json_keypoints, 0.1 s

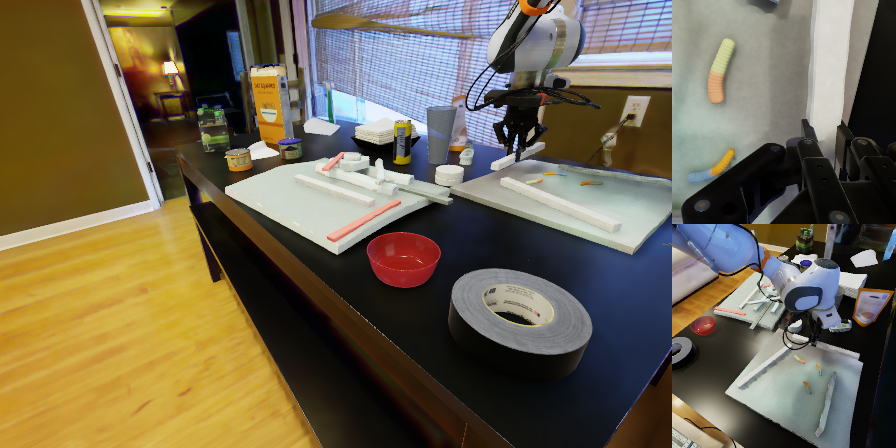R 579 -421 66, 0 0 -100, 100 3 0, 18. Camera 180 503 337, 71 -53 -46, -62 -78 -6
{"arm": {"points": [578.8, -421.1, 185.6, 560.3, -421.2, 65.6, 597.9, -420.3, 65.7]}}

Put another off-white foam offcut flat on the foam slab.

{"arm": {"points": [588.1, -386.4, 246.9, 577.3, -387.0, 126.9, 597.2, -384.4, 126.8]}}
